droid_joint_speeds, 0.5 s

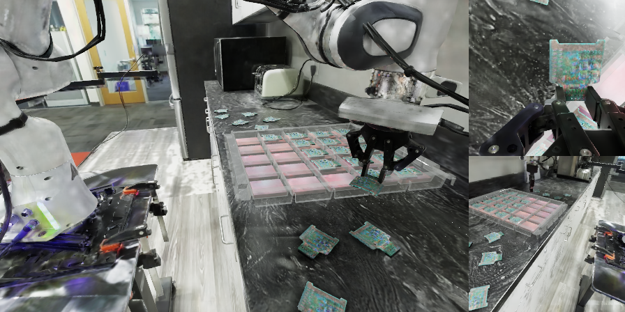R joints -31 43 21 -85 -15 126 -41, 704 -173 58, 4 3 -100, -54 84 1, 29. Camera 334 -521 324, 17 88 -45, 98 -21 -3

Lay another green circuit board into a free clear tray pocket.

[0.28, 0.01, -0.19, -0.05, 0.08, 0.11, 1.01, 1.00]
